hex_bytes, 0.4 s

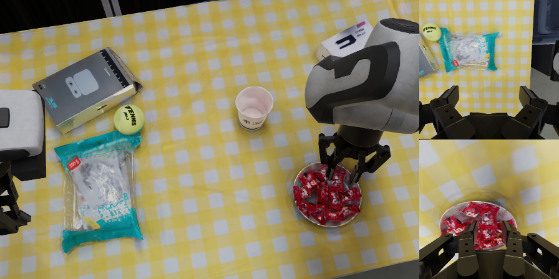R 266 834 296, -7 92 -39, 98 -1 -20, 37. L -248 559 181, 2 100 2, 16 1 -99, 85. Camera 880, 0 91 41, 100 0 0

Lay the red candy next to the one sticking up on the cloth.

82780185981480C807931800800800800800800000
